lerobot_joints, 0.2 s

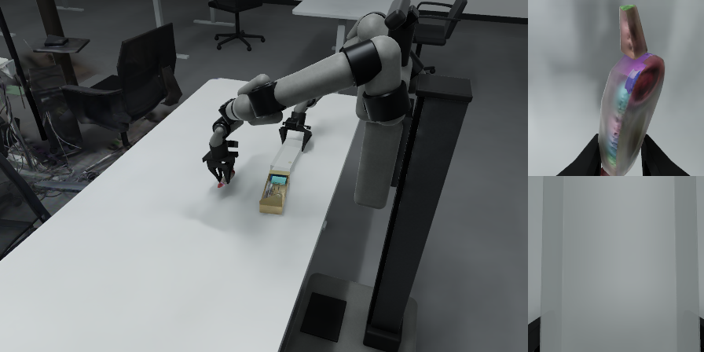R joints -43 73 -77 -90 13 -16 -41, 312 -283 20, 0 50 -87, 100 -1 0, 75. L joints -68 12 -87 -69 14 49 -59, 452 60 65, -14 10 -99, -99 -3 13, 24. Camera -34 1058 870, 27 -77 -58, -95 -33 0
{"right_j1.pos": -43.3, "right_j2.pos": 73.1, "right_j3.pos": -77.3, "right_j4.pos": -89.7, "right_j5.pos": 13.0, "right_j6.pos": -15.7, "right_j7.pos": -41.1, "right_grip.pos": 83, "left_j1.pos": -68.4, "left_j2.pos": 11.7, "left_j3.pos": -87.0, "left_j4.pos": -69.1, "left_j5.pos": 14.3, "left_j6.pos": 48.8, "left_j7.pos": -59.3, "left_grip.pos": 26}

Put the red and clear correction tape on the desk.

{"right_j1.pos": -43.3, "right_j2.pos": 73.1, "right_j3.pos": -77.3, "right_j4.pos": -89.7, "right_j5.pos": 13.0, "right_j6.pos": -15.7, "right_j7.pos": -41.1, "right_grip.pos": 76, "left_j1.pos": -64.8, "left_j2.pos": 5.6, "left_j3.pos": -84.4, "left_j4.pos": -56.0, "left_j5.pos": 8.8, "left_j6.pos": 42.2, "left_j7.pos": -64.3, "left_grip.pos": 19}
